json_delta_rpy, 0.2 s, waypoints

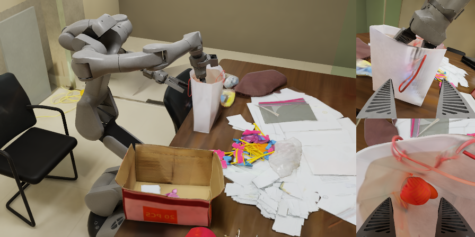R 398 329 207, 11 33 -94, 45 -86 -25, 117. L 298 266 215, 93 2 -36, 14 -94 30, 119. Camera 902 -1456 1265, -29 77 -56, 94 35 0

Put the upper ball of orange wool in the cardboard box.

{"right": {"position": {"x": -1.3, "y": 1.0, "z": -7.0}, "rotation": {"roll": -0.3, "pitch": 0.4, "yaw": -0.3}, "grip": 0.98}}
